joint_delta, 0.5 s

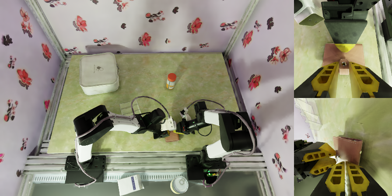R joints 4 86 25 -29 -50 2, 163 -164 29, -6 76 -65, 2 -65 -76, 0. L joints -66 109 55 6 14 16, 161 -119 34, 6 -67 -74, -100 -9 -1, 20. Camera -170 0 972, 50 -1 -87, -1 -100 0

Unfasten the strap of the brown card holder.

R507507490506548503500 L528509347829575464493
